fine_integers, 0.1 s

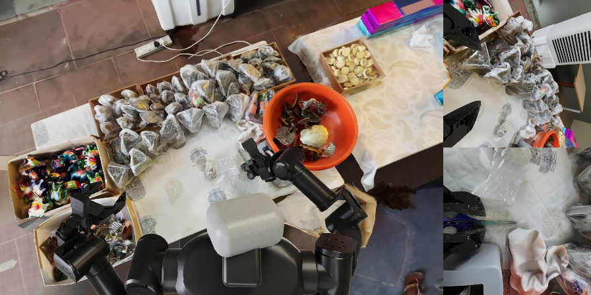R 416 -64 15, 33 22 -92, 54 -84 0, 24. L 265 446 239, 76 -28 -59, -36 -93 -2, 92. Camera 65 37 1381, 30 1 -96, 1 -100 -1
41632,-6403,1512,-28450,-8425,-5923,2358,26544,44627,23876,26217,-5072,13441,9240

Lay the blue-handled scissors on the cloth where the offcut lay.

41579,-6426,2376,-28453,-8438,-5918,2420,26544,44627,23876,26217,-5072,13441,9240
